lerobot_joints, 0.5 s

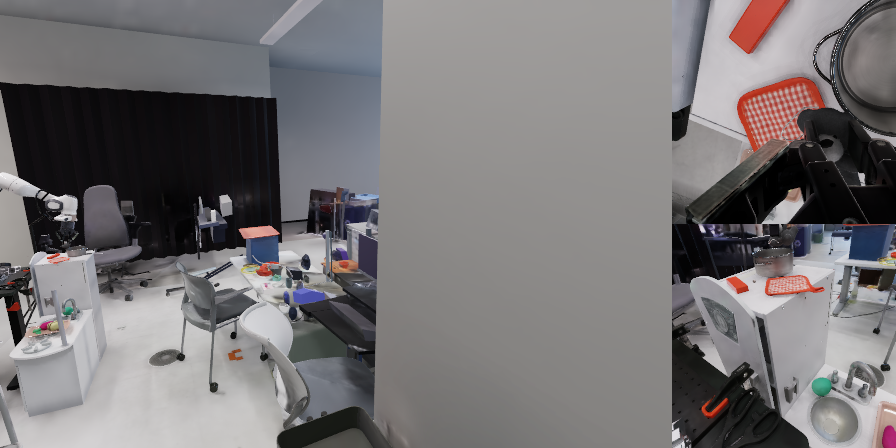R joints 23 24 -26 -102 6 113 64, 592 -17 110, -21 -7 -98, 91 35 -22, 26. Camera 1527 -2984 790, 36 91 -22, 93 -36 0
{"j1.pos": 22.6, "j2.pos": 24.2, "j3.pos": -25.6, "j4.pos": -102.1, "j5.pos": 6.0, "j6.pos": 112.8, "j7.pos": 63.9, "grip.pos": 29}

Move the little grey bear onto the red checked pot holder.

{"j1.pos": 21.9, "j2.pos": 20.7, "j3.pos": -27.3, "j4.pos": -114.0, "j5.pos": 6.1, "j6.pos": 122.5, "j7.pos": 65.8, "grip.pos": 0}
